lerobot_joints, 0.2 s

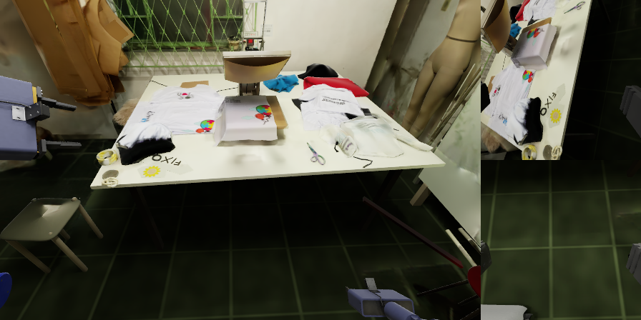R joints -94 78 99 -104 20 47 -8, 489 -414 -102, 61 1 -80, 0 -100 -1, 82. L joints 9 73 -83 -104 -55 106 46, 594 368 498, 61 -56 -55, -77 -27 -58, 82. Base. Head 0 40. Camera 171 -1 759, 77 1 -64, 0 -100 0
{"right_j1.pos": -94.1, "right_j2.pos": 78.2, "right_j3.pos": 99.3, "right_j4.pos": -103.8, "right_j5.pos": 20.1, "right_j6.pos": 47.4, "right_j7.pos": -8.1, "right_grip.pos": 100, "left_j1.pos": 9.1, "left_j2.pos": 73.1, "left_j3.pos": -82.9, "left_j4.pos": -104.0, "left_j5.pos": -55.2, "left_j6.pos": 105.5, "left_j7.pos": 46.3, "left_grip.pos": 100, "forward.pos": 0.0, "left.pos": 0.0, "turn_left.pos": 0.0, "pan.pos": 0.0, "tilt.pos": 39.9}

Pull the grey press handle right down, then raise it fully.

{"right_j1.pos": -94.1, "right_j2.pos": 78.2, "right_j3.pos": 99.3, "right_j4.pos": -103.8, "right_j5.pos": 20.1, "right_j6.pos": 47.4, "right_j7.pos": -8.1, "right_grip.pos": 100, "left_j1.pos": 9.1, "left_j2.pos": 73.1, "left_j3.pos": -82.9, "left_j4.pos": -104.0, "left_j5.pos": -55.2, "left_j6.pos": 105.6, "left_j7.pos": 46.3, "left_grip.pos": 100, "forward.pos": 2.0, "left.pos": 0.0, "turn_left.pos": -0.1, "pan.pos": 0.0, "tilt.pos": 39.8}
